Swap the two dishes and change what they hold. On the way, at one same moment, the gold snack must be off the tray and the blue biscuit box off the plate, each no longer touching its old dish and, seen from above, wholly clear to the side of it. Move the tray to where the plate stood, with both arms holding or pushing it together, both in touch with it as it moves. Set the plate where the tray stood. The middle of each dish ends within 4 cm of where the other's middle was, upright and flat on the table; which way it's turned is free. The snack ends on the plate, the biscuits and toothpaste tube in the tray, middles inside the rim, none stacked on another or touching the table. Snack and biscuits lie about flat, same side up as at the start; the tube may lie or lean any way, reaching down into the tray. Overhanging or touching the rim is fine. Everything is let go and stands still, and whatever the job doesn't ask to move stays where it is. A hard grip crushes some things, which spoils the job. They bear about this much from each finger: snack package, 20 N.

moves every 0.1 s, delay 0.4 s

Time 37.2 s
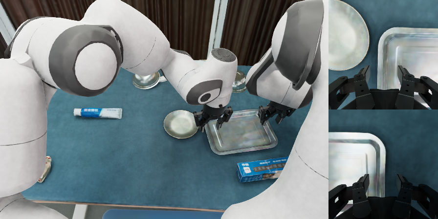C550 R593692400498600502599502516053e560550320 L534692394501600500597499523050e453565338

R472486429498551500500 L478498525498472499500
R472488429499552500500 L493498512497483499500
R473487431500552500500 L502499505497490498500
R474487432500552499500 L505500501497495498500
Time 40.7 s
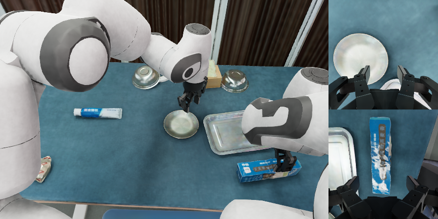C550 R574676350501600500515500401085e549541263 L519688411501600500570499572050e449564338

R514535506 L503525510504500500500
R512532506 L501518508505500500500
R510531505 L500513506505500501500
R508528505 L497509503505500501500
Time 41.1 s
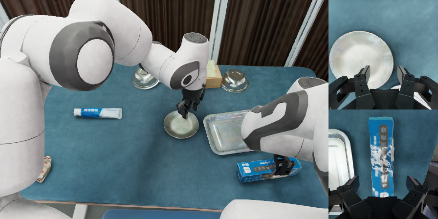C550 R576685351500600500514500401085e552539275 L518697409501600497569501572050e450567341

R507525504 L495505500505500501500
R506518504 L492505496505500501500
R505511505 L488504492505500501500
R505506506501499500460 L482502486505500501500
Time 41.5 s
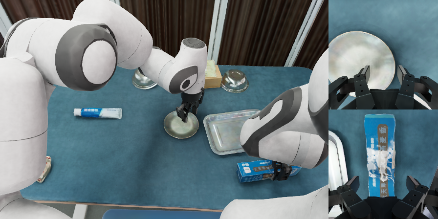C550 R577693351501600499514499401085e556540288 L518700409502600496569501572050e450569343

R505503507502499500460 L477501482505500501500
R504501507502499500460 L474499479505500501500
R504501506502499500460 L472498477505500501500
R504502504501499500460 L471498476505500501500
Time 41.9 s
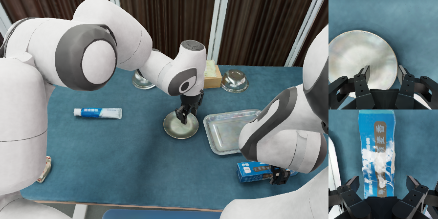C550 R578697350500600498514498401081e557540294 L516702407502600496569501572050e450568342

R503502502501499500460 L472497475505500501500
R502501501501499500460 L472497475505500501500
R502500501501499500460 L472497475505500500500
R502495502501499500460 L473497475505500500500
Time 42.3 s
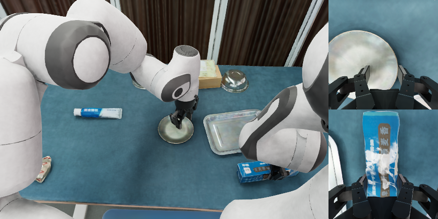C550 R578697352500600499515499401046e557541295 L510702401501600497569501572050e448564339

R502489502 L473497475505500500500e495481477
R502476502 L473497475504501500500
R501462501 L474497475504501500500
R501459499 L474496475504501500500
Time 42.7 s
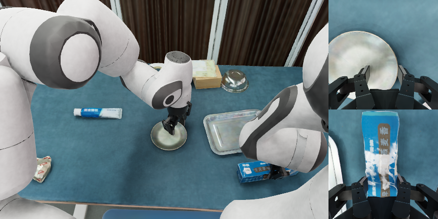C550 R578697351500600499515499401045e557540294 L503702395501600497569501573050e445560335

R501459498 L474496475504501499500
R501469495 L474496475504501499500
R502480493 L474496475504501499500
R503488491 L474496475504500499500
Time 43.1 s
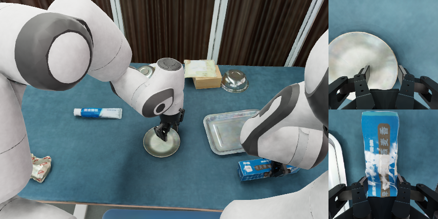C550 R579692353499600499516499401045e556540289 L497702388500600498569502572050e443556331

R503493490 L475496475503500499500
R503494489 L475496476503501498500
R503494490 L475496476503501498500
R502494492 L476495476503500498500
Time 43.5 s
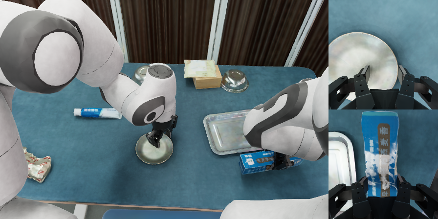C550 R578686354499600501516501401045e554539281 L490702381500600498569502572050e441552327

R501495495 L477495475503500498500
R499496497 L482495478504500498500
R498498499 L486495482504501498500
L493489489504501498500
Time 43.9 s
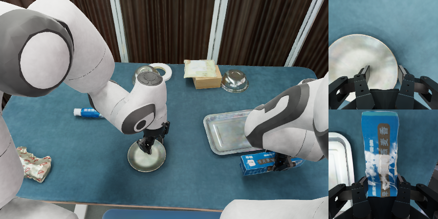C550 R579686352500600500516500401045e554539279 L482703374499600498569502572050e439550323

R499501501 L497483495503501498500
R500502502 L498468496503500498500
R500502502 L495455494503500499500
R500502501 L485449485
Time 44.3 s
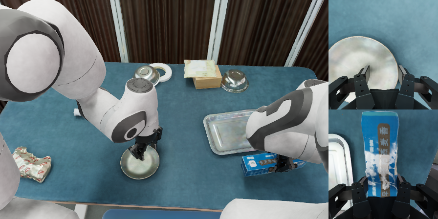C550 R579684351500600501515501401045e553539276 L477702369499600498569502572050e438547318

R501502501 L475446477503501501500
R501502501 L473456476504502502500
R501502501 L475465479504501502500
R501502501 L484478485504501502500
